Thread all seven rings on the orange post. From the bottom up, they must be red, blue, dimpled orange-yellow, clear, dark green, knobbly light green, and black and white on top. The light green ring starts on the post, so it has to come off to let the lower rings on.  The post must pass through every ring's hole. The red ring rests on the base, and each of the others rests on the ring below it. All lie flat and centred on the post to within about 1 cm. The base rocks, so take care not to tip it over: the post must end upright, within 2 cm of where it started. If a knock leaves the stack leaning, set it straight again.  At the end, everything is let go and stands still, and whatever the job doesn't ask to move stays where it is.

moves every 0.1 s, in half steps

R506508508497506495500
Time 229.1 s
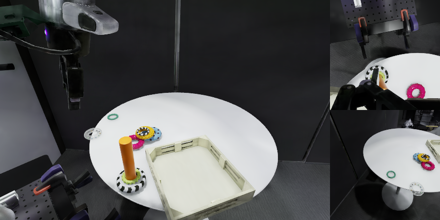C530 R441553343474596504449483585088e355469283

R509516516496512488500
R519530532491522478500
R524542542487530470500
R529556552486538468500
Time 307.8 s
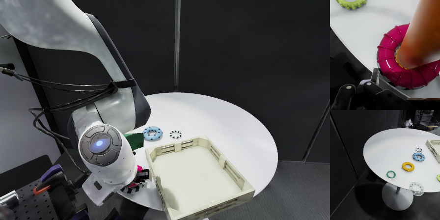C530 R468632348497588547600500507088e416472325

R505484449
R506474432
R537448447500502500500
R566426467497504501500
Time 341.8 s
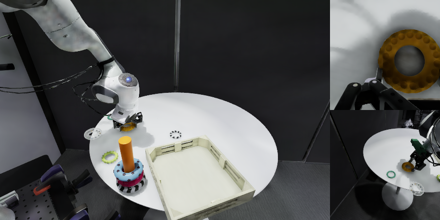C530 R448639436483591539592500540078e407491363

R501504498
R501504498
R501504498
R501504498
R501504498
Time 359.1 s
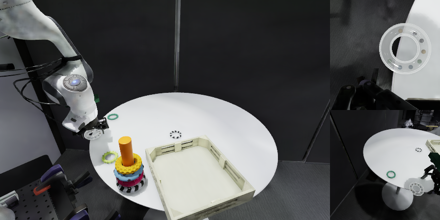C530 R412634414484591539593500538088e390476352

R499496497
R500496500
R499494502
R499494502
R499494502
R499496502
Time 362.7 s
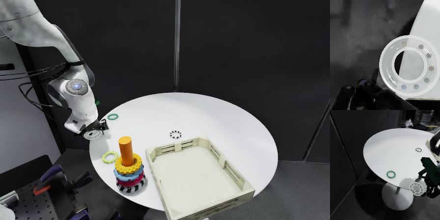C530 R409640421483591539593501538088e390482359

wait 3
R501496498
R501496498
R501496498
hold
hold
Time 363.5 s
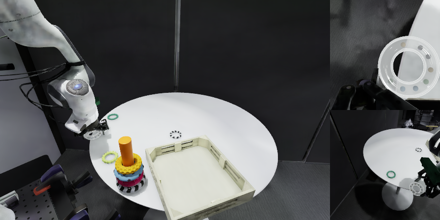C530 R409640421484591539593501538088e390482359

hold
hold
hold
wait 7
R499500497500500500474
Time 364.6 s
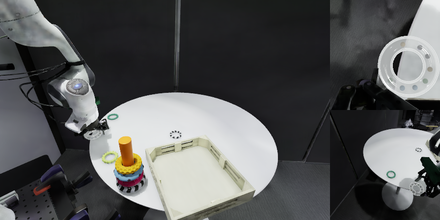C530 R409640421484591539593501538087e390482359

R498500499500500500474
R498500499500500500478
R497502501500500500480
R497500501500500500480
R497500501500500500480
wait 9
R502476501
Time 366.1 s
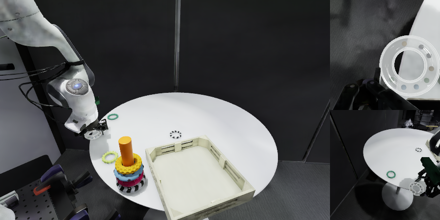C530 R409640421483591539593501538083e390481358

R503450499
R521420475
R540398450
R560390423
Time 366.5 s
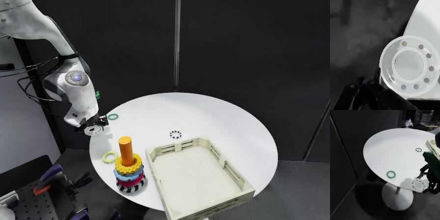C530 R411633420484591538592500538083e389477353

R574390405
R578394393
R572398391504500506490
R565400393504500508490
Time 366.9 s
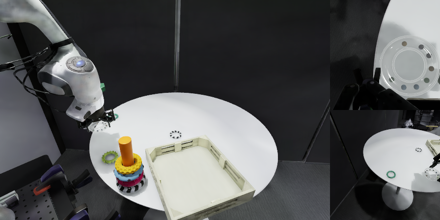C530 R426617405486592537593498538083e390467333

R561400394504500508490
R560400398504500506490
R560400398504500506490
R562402398504500506490
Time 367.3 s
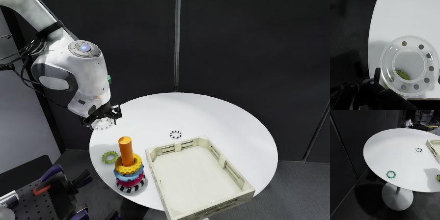C530 R436606393486592537593499538083e388462315

R563402399504500506490
R566404398504500506490
R568408398503500505490
R565424406
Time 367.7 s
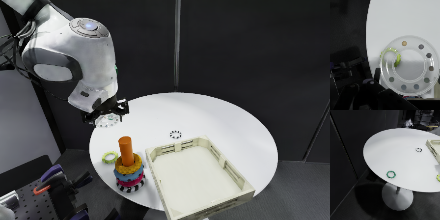C530 R448591376485591538592499538083e380462297

R562440415
R563452424
R565470427
R569480426
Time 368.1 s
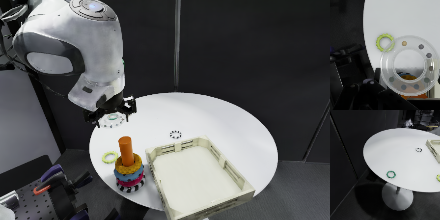C530 R456584366486591539593499536083e376463292

R568490428
R553496444
R548508451
R544516456499494504490
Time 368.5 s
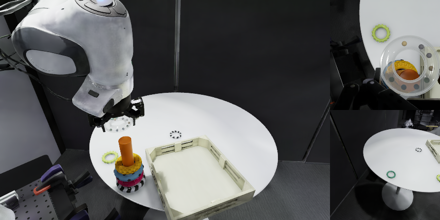C530 R463582358486591540593499536083e377463292

R542520457499494504490
R535518465499496504490
R527522475499496504490
R520524484
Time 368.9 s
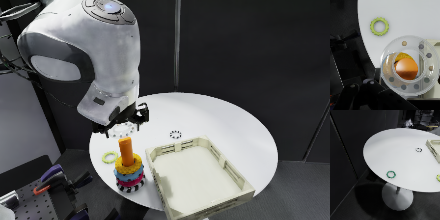C530 R466585354486591539593499536082e380462294

R516524489
R518524491
R519524494
R516522495
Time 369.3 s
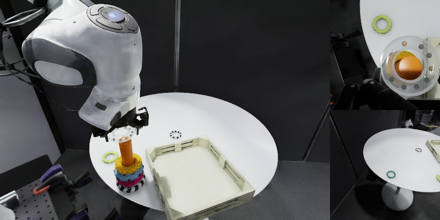C530 R465587353484591538593501537082e382462296

R514518496
R513514498
R513510498
R515510499
R515508499
R513508498
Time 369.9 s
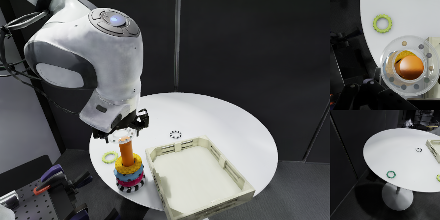C530 R465589353484591538593501537082e383462297

R513508498
R513508498
R511506499
R508502501
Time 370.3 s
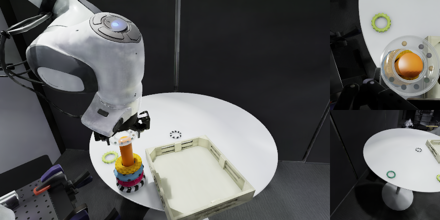C530 R466590353484591539593500537082e384462297

R505500504
R503498503
hold
hold
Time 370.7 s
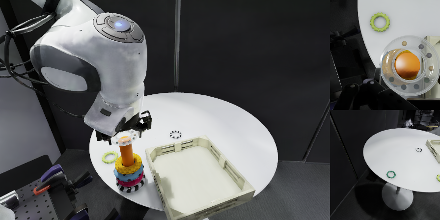C530 R467590353484591539593500538082e385462298

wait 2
R497492501
R497486501
R497480501
R496476501
R492478499
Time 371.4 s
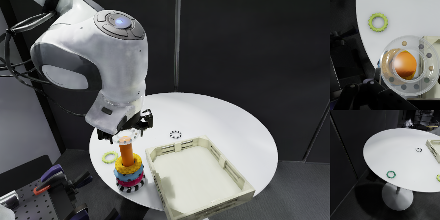C530 R468589353485591540593499538082e385462298

R490482499
R489486496
R489488496
R487488496
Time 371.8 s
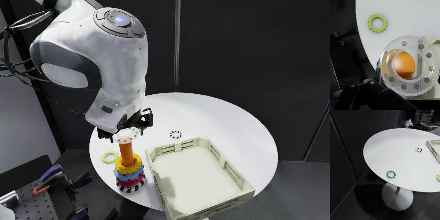C530 R468588354485590540593499538082e384462297

R487488496
R489490494
R493492496
R496496494
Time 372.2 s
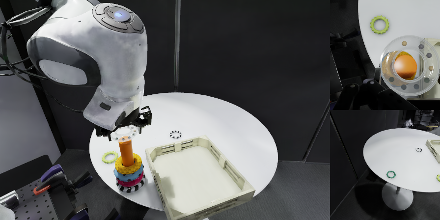C530 R467586354484590540593500538082e383462296

R497500495
R497504495
R499504497
R498506499
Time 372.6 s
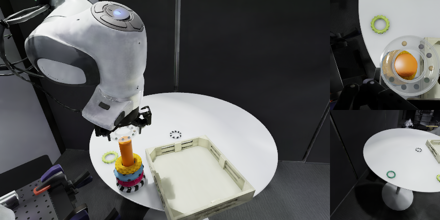C530 R467586353484590539593500538082e383462296

R497504501
hold
hold
hold
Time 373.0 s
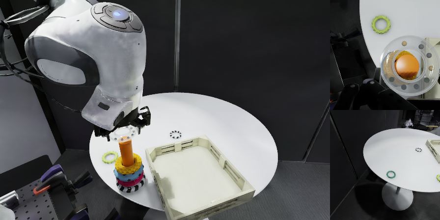C530 R467587353483590539593501538082e382462296

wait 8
R504506501
R504512501
R504518501
R504522501
R503520503
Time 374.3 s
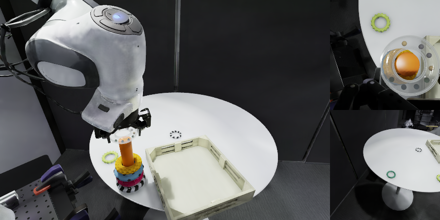C530 R467588353484591539593501537082e383462297

R503516505
R504512508
R503508509
R503506509
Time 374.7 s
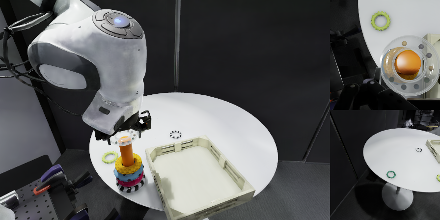C530 R467589352484591538593501537082e384462298

R503504509
R503504509
R501504509
R502504507
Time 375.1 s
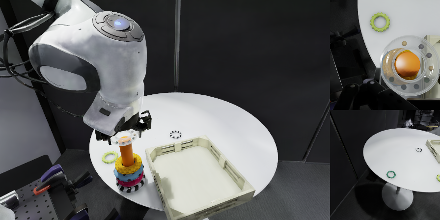C530 R467590353484591539593500537082e384462298

R501502504
hold
hold
R503498499
R503498499
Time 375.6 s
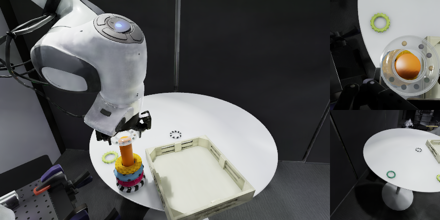C530 R467590353484591539593500538082e385462298

R503498499
hold
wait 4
R502504501
R504508501
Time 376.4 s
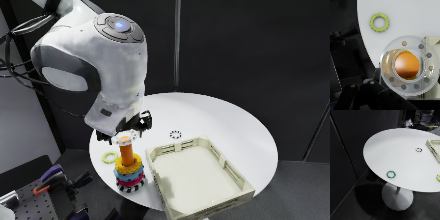C530 R467590353484591539593500538082e385462298

R504516501
R504524501
R506530500
R504532499
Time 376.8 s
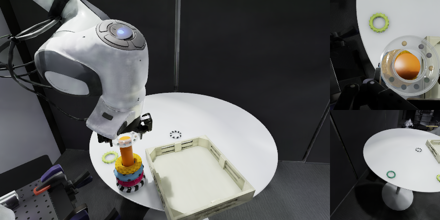C530 R468592354484590540593500538082e387462300

R504542499
R504552499
R505564497
R504572495
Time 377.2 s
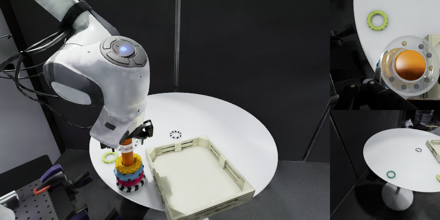C530 R468599354484590541593500537082e392462305

R504570495
R504550495
R504542495
R505532497
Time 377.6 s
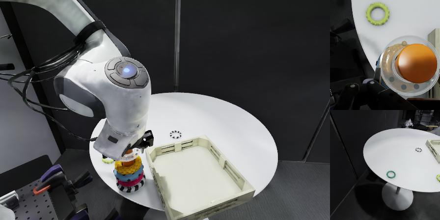C530 R468606354483590540593500538082e397463311

R504530499
R503524499
R503524499
R503522499
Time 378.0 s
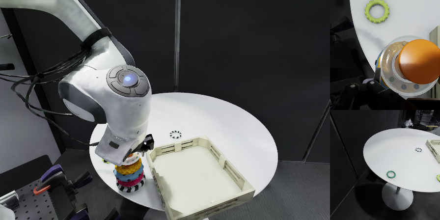C530 R468609353484590540593500538082e400464314

R503522499
R500522500
R498516499
R496512499
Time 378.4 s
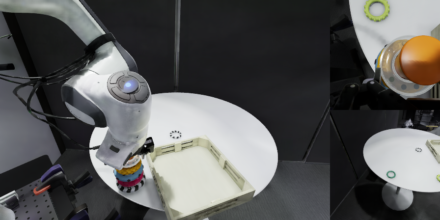C530 R468612353484590540593500537082e402465316

R496506499
R498504499
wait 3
R497502501
R496502501
R496502501
R496502501
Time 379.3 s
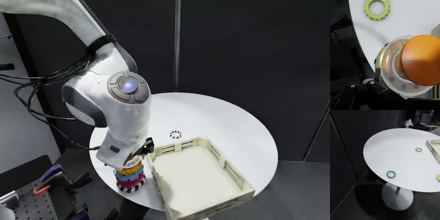C530 R468613353484591539593500538082e402465316

hold
hold
hold
hold
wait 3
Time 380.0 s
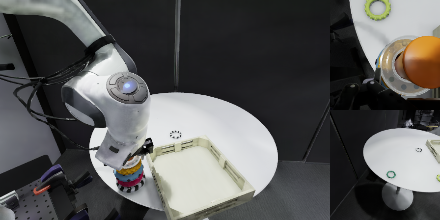C530 R468613353484591539593500538082e402465316

R501498498500500500514
R501498498500500500506
R500498500500500500506
R500498500500500500505
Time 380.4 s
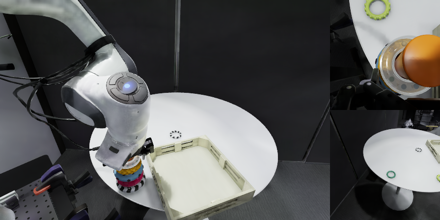C530 R468613353484591539593500538088e402465316

hold
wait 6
R506496487
R511494472
R518484453
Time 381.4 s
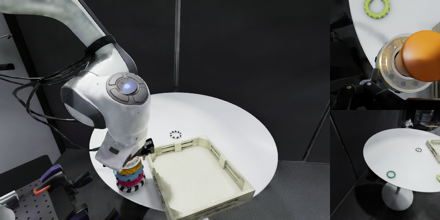C530 R468613352484591539593500537088e402465316

R523476442
R505450485
R482428534505498504500
R465424573507500504500
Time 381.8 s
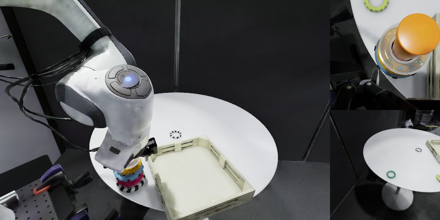C530 R471609347485591538593499537088e400464312

R453428590507500504500
R446438592504500506500
R454460563502500507500
R456470561500500506500
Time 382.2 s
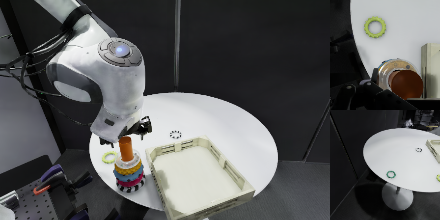C530 R466599360485590541593498537088e391462306

R455476565500500506500
R453476577500500506500
R460484563
R461490567
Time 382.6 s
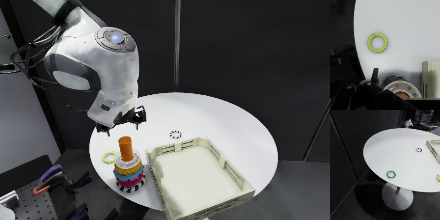C530 R461595370484590542592499538088e388462305

R463496574503502505500
R460498588
R468500571
R469508574
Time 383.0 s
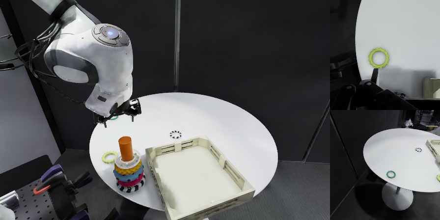C530 R456593380483589543592499539088e387462306

R471514579501504503500
R469520591503504505500
R477522575
R478532577
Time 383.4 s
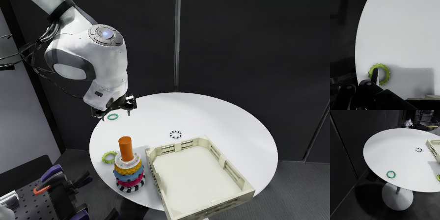C530 R451593391483588545592499538088e388462309

R481538582
R477542594499504504500
R483538577
R480542578
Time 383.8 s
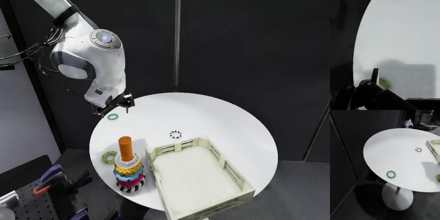C530 R447596400483587546593499537088e390462315

R481546582499502504500
R475548593
R481542576
R480548580499498502500
